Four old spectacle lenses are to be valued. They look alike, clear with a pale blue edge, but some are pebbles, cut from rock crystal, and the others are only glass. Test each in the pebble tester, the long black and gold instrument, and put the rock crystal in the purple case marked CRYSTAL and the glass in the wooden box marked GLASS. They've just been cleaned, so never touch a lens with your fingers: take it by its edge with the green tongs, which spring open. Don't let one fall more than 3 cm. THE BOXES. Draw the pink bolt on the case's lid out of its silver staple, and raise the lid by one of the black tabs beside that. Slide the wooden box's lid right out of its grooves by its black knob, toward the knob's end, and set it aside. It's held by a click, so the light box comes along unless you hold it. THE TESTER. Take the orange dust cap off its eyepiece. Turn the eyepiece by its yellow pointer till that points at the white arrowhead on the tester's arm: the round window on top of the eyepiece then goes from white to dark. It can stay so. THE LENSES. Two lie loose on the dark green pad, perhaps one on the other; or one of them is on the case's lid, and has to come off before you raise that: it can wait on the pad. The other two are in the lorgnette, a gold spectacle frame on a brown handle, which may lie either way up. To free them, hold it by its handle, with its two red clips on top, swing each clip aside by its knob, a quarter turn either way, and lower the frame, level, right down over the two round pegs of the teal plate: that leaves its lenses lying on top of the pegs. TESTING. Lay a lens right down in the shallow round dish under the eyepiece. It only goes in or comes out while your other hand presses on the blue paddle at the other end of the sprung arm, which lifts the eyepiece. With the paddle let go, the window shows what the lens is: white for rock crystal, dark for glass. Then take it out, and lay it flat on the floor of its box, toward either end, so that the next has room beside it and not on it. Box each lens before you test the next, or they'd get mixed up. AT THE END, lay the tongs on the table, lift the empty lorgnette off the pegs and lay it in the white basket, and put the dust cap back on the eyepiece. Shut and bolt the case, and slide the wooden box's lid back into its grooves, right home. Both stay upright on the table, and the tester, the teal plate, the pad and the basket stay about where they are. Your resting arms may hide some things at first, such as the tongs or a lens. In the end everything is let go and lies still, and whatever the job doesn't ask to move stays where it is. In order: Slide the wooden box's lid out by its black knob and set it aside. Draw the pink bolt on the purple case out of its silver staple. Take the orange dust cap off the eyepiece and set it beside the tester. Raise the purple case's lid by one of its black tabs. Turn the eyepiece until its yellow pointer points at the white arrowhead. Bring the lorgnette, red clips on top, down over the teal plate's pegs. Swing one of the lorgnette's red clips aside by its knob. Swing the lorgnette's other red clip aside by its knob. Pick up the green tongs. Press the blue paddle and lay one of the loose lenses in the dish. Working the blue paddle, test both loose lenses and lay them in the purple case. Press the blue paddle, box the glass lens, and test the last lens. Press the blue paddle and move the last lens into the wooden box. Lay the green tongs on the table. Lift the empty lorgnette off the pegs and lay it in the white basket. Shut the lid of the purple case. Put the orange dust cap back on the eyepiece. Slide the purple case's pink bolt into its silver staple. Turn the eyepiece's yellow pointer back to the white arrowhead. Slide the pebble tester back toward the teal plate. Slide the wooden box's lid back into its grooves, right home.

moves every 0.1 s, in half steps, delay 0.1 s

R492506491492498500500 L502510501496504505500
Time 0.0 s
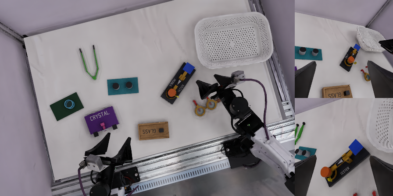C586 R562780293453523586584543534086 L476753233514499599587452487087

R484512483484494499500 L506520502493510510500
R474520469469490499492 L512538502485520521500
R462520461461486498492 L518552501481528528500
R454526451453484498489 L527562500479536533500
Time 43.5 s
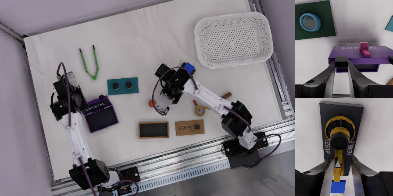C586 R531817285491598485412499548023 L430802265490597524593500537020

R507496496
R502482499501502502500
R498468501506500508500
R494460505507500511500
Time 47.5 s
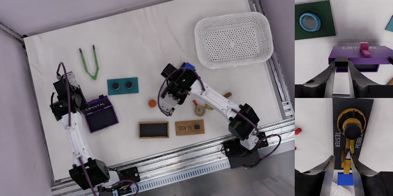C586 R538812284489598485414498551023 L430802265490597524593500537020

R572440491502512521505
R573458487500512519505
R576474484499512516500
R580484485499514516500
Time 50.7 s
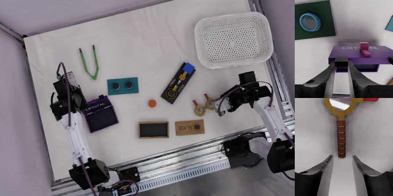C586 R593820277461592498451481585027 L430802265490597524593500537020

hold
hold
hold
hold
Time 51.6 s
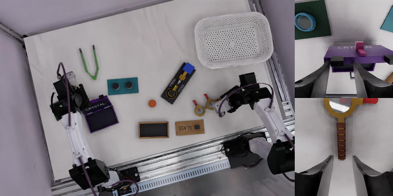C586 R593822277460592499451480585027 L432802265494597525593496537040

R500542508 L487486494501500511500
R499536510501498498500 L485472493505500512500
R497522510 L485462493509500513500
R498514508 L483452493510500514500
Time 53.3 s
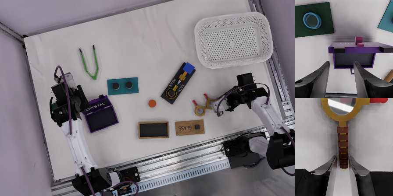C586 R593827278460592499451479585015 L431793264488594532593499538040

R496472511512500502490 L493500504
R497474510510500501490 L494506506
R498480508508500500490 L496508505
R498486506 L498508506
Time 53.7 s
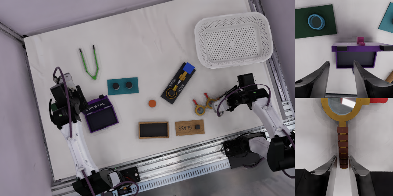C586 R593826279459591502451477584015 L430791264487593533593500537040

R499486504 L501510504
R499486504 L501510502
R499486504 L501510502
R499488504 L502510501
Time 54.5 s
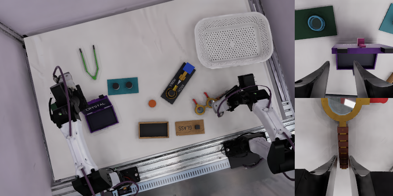C586 R592824280459591504451474583015 L430793265487593533593500537040

hold
R500488506504502501490
R498478512510502503490
R499456504502502501490
R499440496492502498490
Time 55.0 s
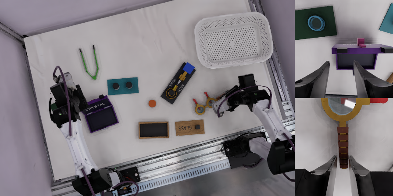C586 R593822280459591506451472583015 L430793265487593533593500537040

R493438489483508501490
R487448479477516506490
R476466470475526513490
R462474467475534522490
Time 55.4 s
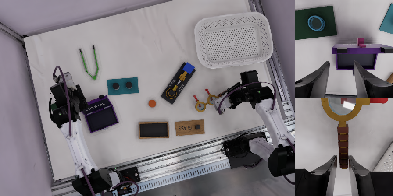C586 R592814281459591505455475586015 L430793265487593533593500537040

R445472475476540530490
R436468483479542535490
R430464489478542539490
R426462494477542541490
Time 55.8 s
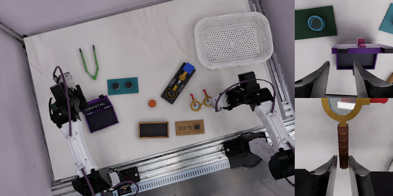C586 R587811276453588502473483595015 L430793265487593533593500537040

R421460497474540542490
R418458500474538544490
R418454502472536544490
R417450504471534546490
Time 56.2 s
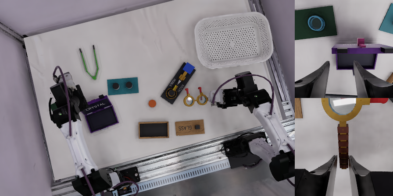C586 R578808273440580501496495600015 L430793265487593533593500537040

R415448503469532545490
R415448503468530544490
R415448503464526543490 L516492501507498498500
R417448504462524543490 L530484503514496494500
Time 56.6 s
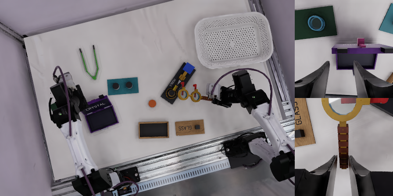C586 R570804272430572501511510599015 L430793265487593533593500537040

R417450504460522542490 L555470506527494487500
R420452503460522542490 L575458506539494481500
R420450503459520540490 L597448511548496473500
R422450501459518540490 L604444517552498468500
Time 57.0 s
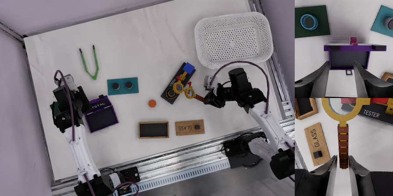C586 R561800271421561498521531593015 L435790265490591541591492540040

R441462503469510532490 L578462520539498474500
R443464501468508530490 L580470520536502471500
R444464500465508531490 L586476520535504467500
R453472498473504527490 L573484514528504471500
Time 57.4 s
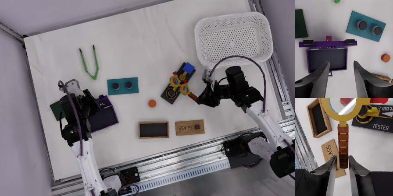C586 R554795271414552496526549583015 L446785266499582557589475538040

R451470497470504529490 L581474514531506468500
R449470495466506529490 L588466519534508464500
R457478495472502525490 L575476515528508469500
R456476493468502524490 L584476511528510465500
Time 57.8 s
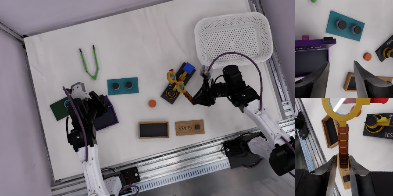C586 R548792270410543494525564573015 L457783267510574566585459534040

R454470494465502527490 L590472515531512461500
R448468492460502529490 L605478513531514455500
R447468490455502530490 L614474512530518449500
R448464492455502530490 L610470515529518446500
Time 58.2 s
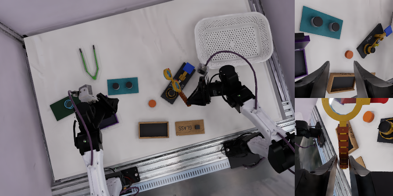C586 R541790269406534491523579557015 L468783268524565572577442526040

R449460495455502530490 L608468516529518446500
R451458496456500528490 L607470514525520445500
R456458495456498528490 L606468509525520445500
R458458493456498528490 L602466508524520442500
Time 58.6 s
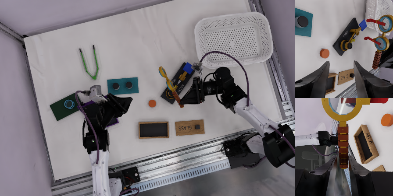C586 R534788268403522488517593533015 L483783270543550575562423517040

R463460491458498529490 L600470508522520442500
R467460490463496526490 L596472506518522443500
R473460492469496526490 L590478507515522444500
R483462493483496522490 L564478503513518458500
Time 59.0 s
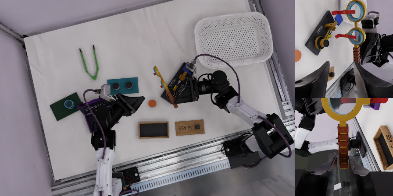C586 R528785268402510485509599507015 L496782272559533574541409508040

R492468493490498518490 L557478499512516460500
R496476493498498514490 L551474497511516464500
R498482493500498513490 L552480495511516466500
R497492495501498511490 L543488490508514473500
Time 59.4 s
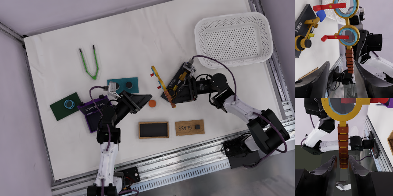C586 R526781267401503484503600498015 L504781274567520571523403505040

R499498496504498507490 L535488488507512477500
R501500496506500508490 L531486488508510480500
R502498494508500507490 L531490488506512481500
R502498494508500507490 L529498486504512480500
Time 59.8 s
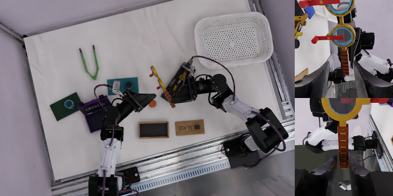C586 R525780267401501484502600495015 L508780274571511569513401503040

R501500496509500505490 L524500484505510485500
R500498500507500504490 L524498482505510485500
R500498500507500504490 L526496483505510485500
L522496484505510489500
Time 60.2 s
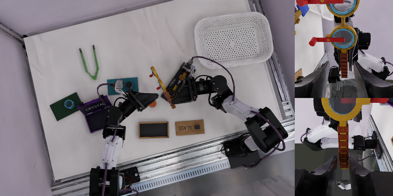C586 R525780267401500483500600497015 L511781275573506568505400503040

L515500484504508493500
L510500482504506495500
L510500482503506497500
L510504482
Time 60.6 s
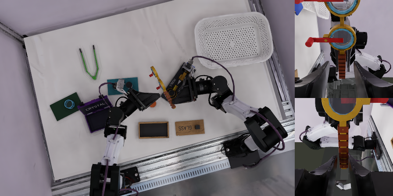C586 R526780267401499483499600498015 L512780275574502567501400502040

L509508484
L507506485
L505504491
L504500495
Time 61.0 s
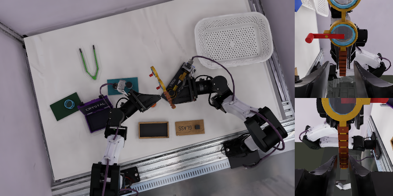C586 R526780267401499483499600499015 L513780273576502565501400502040

hold
hold
hold
hold
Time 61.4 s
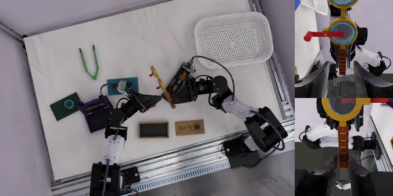C586 R526780267401499483499600499015 L514780272576501564501400501040

L506500506
L515498511502500501500
L515498511
L516496517
L512488522506498500500
L513482525508496500500
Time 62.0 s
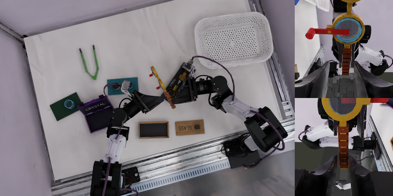C586 R526780267401499483499600499015 L517782272578503562501400503040

L511478526508496500500
L510472528511496499500
L510472530511496499500
L512476531509496499500
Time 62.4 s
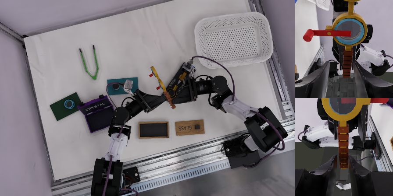C586 R525780267401499483499600499015 L519783272579503561501400503040

L508476528508494500500
L503474524508494500500
L497474522508494500500
L495476522508494500500
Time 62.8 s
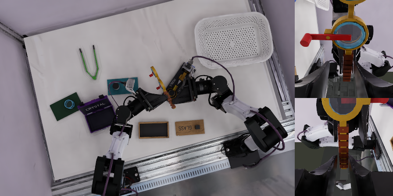C586 R525780267401499483499600499015 L521783273579502561501400503040

L495476522508494500500
L495476522508494500500
L497480518506494500500
L496490511
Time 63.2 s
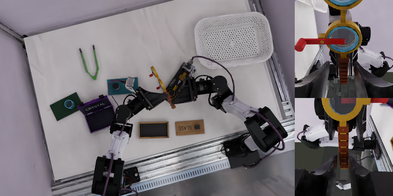C586 R525780267401499483499600499015 L521780275579501562501400500040

L496498505
hold
hold
hold
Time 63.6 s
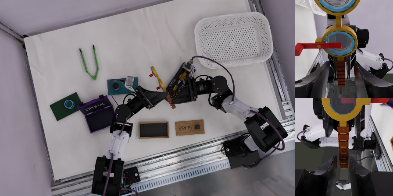C586 R525780267401499483499600499015 L520780276578500563501400499040

hold
hold
L501498498500502500460
L501498498500502500460
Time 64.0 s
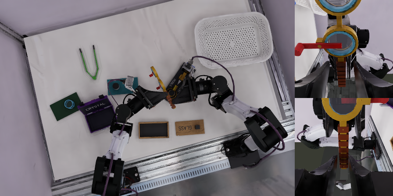C586 R525780267401499483499600499015 L520780276578501563501400500033

L501498498500502500475
L502498499502502501486
L502498499502500501486
L501498498502500501486
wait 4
R500500500498500499522
R500500500500500500522
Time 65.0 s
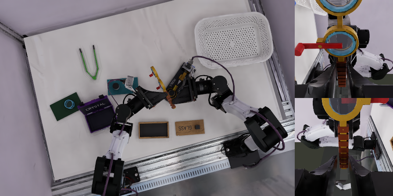C586 R525780267401499483499600499015 L520780276578501563501400500015

R500500500500500500520
hold
hold
hold
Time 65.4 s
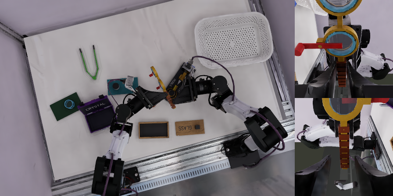C586 R526780266401499483499600499035 L520780276578501563502400499015

hold
R521500515
R542500527
R551500530
R556500536
R538500518
R522500505
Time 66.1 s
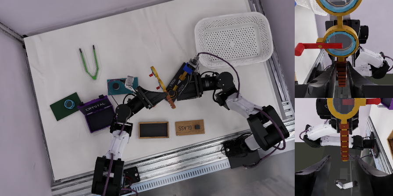C586 R532780271401499484499600499035 L520780276578501563502400499015

R511502497 L496486501493498504490
R508502500 L489474501488498511490
R502506499505502497500 L484468499479496521490
R497508495512506493500 L481470500474494530490
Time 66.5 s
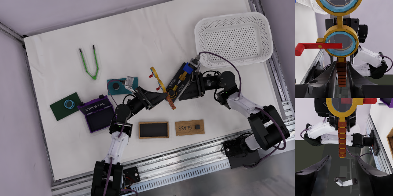C586 R533780271402499482499600500035 L520775275578504563504400502015

R492514491527510487500 L477494499464490537490
R488514486538512484500 L476526495452488542490
R483520488548516481500 L475550492445486544490
R478532489550516480500 L474560490442486545490
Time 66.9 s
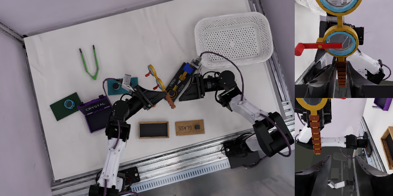C586 R532780269401505486503599515035 L517767276572522566518402513015

R476540495551518476500 L471558485444486546490
R476540497551518476500 L470552480446486546490
R478536497553518477500 L473550477448488547490
R477530499557518478500 L474554475448488547490
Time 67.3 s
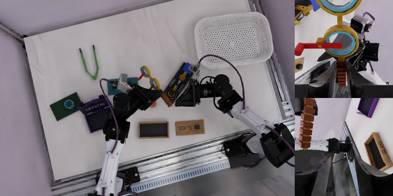C586 R528784266402517494514592536035 L513768275560547564533412534015

R479528502559518478500 L473564477446488546490
R479528502559516478500 L472574477444486548490
R480528502559516478500 L470576474444486548490
R480528504559516478500 L468570474446486546490
